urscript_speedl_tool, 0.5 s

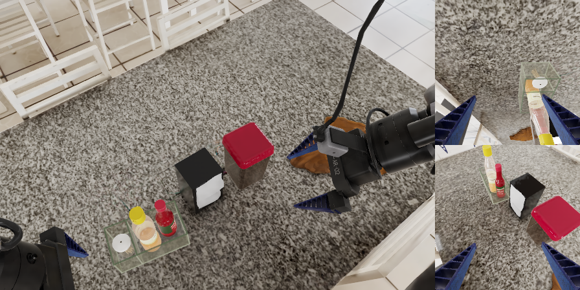R 149 577 297, -77 64 -1, -1 0 100, 103. L -223 618 116, 22 97 10, -41 0 91, 103. Camera 770, 0 84 55, 100 0 0

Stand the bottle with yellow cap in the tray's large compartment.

speedl(in_tool([-0.020, 0.005, -0.019, -0.01, 0.00, 0.01]), a=5) # right
rq_move(1) # right
speedl(in_tool([0.000, 0.000, 0.000, 0.00, 0.00, 0.00]), a=5) # left
rq_move(0) # left
